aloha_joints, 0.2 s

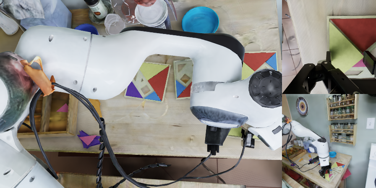R joints 44 56 -80 -144 77 122 1, 304 -298 24, 0 0 -100, 99 -11 0, 59. Camera 144 -205 856, 28 24 -93, 7 -97 -23
[0.762, 0.978, -1.396, -2.521, 1.346, 2.130, 0.018, 0.67]

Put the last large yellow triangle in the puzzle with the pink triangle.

[0.756, 0.983, -1.375, -2.523, 1.359, 2.139, 0.015, 0.56]
